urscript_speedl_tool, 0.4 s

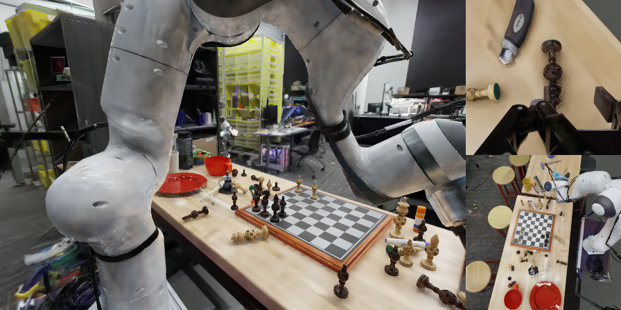R 415 307 214, 13 71 -69, -98 -1 -20, 50. Camera 391, 0 24 97, 100 0 0

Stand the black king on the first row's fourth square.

speedl(in_tool([0.006, -0.008, 0.027, 0.00, 0.00, 0.00]), a=5)
rq_move(101)
